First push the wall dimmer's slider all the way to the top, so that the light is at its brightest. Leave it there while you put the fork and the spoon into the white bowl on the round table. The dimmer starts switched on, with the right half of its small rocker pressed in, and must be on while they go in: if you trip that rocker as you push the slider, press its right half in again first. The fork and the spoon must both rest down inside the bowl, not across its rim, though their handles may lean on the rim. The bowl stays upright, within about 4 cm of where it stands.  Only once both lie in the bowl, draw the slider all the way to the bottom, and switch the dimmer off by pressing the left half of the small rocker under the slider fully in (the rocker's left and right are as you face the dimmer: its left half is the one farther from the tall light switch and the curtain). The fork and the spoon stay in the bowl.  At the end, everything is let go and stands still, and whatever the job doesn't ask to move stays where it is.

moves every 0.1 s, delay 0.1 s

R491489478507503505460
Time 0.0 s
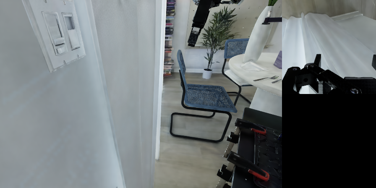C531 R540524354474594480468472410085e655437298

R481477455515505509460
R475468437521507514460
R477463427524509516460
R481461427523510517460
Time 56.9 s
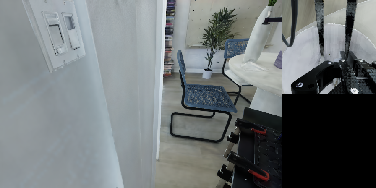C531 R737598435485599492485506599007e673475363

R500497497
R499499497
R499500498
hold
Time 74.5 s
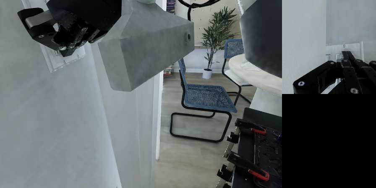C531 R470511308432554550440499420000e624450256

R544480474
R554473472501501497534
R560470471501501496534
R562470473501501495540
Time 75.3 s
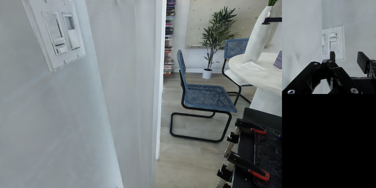C531 R492490290429551548442496419051e653452257

R513517511501502493534
R511518511501501492525
R510517509500501493516
R508513506500500494506
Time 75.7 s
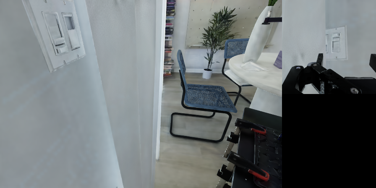C531 R495492292431552550440498420085e656453257

R505510501499500496500
R503506498499499497500
R500503497
R499501498
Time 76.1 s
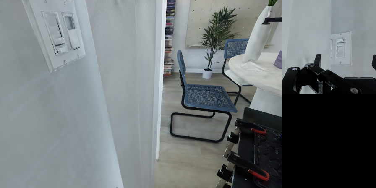C531 R496494293433554550440500420085e656452258

hold
hold
hold
R499498499
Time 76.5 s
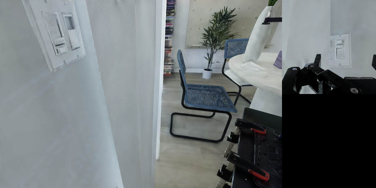C531 R496495293433555550440500420085e656452259

R499498499
R499498499
R499498499
R499498499
R499498499
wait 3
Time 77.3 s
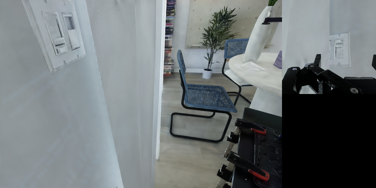C531 R496494292433555549441500419085e656452259

hold
hold
hold
hold
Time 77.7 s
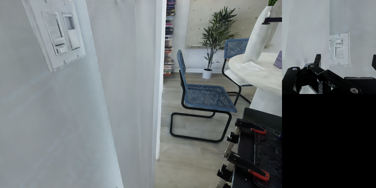C531 R496494292433555549441500419085e656452259

hold
hold
hold
hold
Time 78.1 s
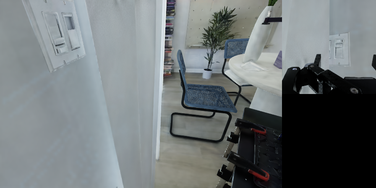C531 R496494292433555549441500419085e656452259

hold
hold
hold
hold
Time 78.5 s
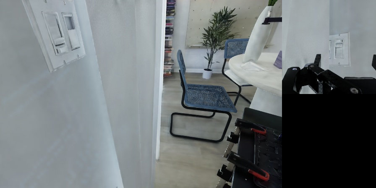C531 R496494292433555549441500419085e656452259

done
